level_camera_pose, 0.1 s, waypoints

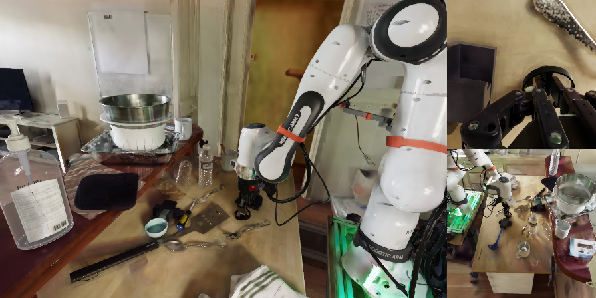R 109 529 653, 1 100 0, -36 0 -93, 13. Camera 544, 2 38 92, 100 -6 0
R527632413501600500464500407013

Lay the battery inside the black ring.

R526632414500600500464500407000
